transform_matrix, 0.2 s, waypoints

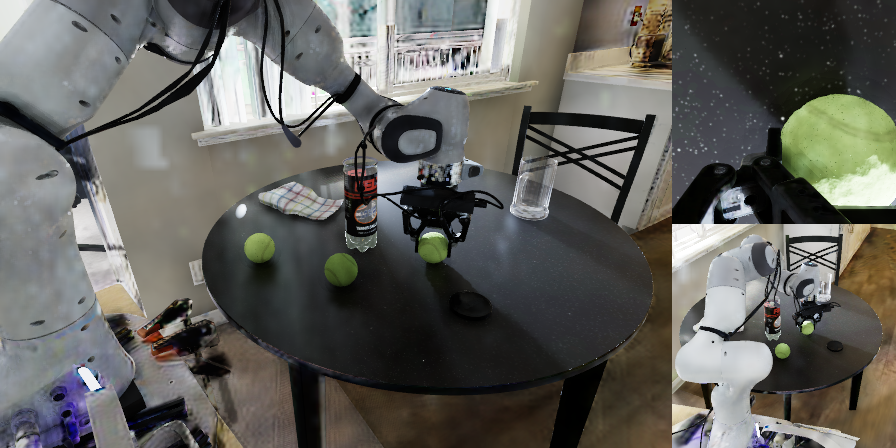R 667 -147 26, 1 0 -100, -46 89 0, 65. Camera 10 -572 490, 59 67 -46, 74 -67 -4
matrix: -0.885 -0.465 0.007 0.667 -0.465 0.885 0.004 -0.147 -0.008 0.000 -1.000 0.026; gripper: 0.065

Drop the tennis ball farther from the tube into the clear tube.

matrix: -0.886 -0.464 -0.003 0.666 -0.464 0.886 0.002 -0.146 0.001 0.003 -1.000 0.035; gripper: 0.024
